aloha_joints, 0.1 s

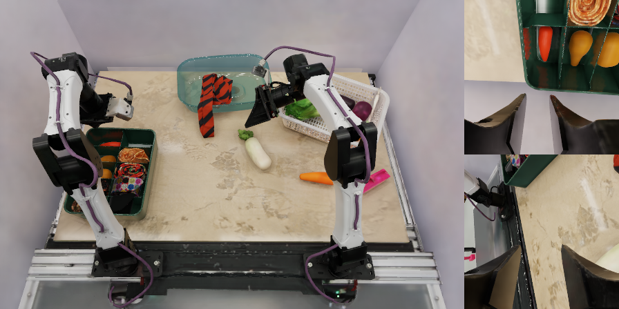R joints 15 126 117 -67 -66 -22, 379 -45 210, -15 91 -39, 64 -21 -74, 49. L joints 15 119 117 -84 8 107, 402 425 172, 9 -11 -99, -100 2 -10, 28. Camera -154 6 977, 48 0 -88, 1 -100 0
[0.264, 2.070, 2.039, -1.469, 0.137, 1.860, 0.32, 0.265, 2.192, 2.039, -1.161, -1.156, -0.380, 0.58]

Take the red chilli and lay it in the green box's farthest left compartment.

[0.264, 2.073, 2.033, -1.465, 0.137, 1.862, 0.34, 0.265, 2.192, 2.039, -1.161, -1.156, -0.380, 0.59]
